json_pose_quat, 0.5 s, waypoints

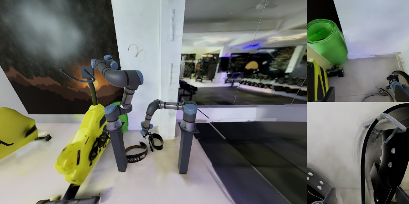R 403 88 134, 5 -22 -97, 19 -96 23, 88. L 373 431 1078, 50 -1 -87, -4 -100 -1, 88. Camera -751 -82 1202, 94 5 -34, 5 -100 -2
{"right": {"position": [0.403, 0.088, 0.134], "rotation": [0.114, 0.989, 0.097, 0.013], "gripper": 0.088}, "left": {"position": [0.373, 0.431, 1.078], "rotation": [0.002, 0.966, -0.018, 0.257], "gripper": 0.088}}

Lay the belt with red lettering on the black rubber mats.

{"right": {"position": [0.403, 0.085, 0.113], "gripper": 0.047}}
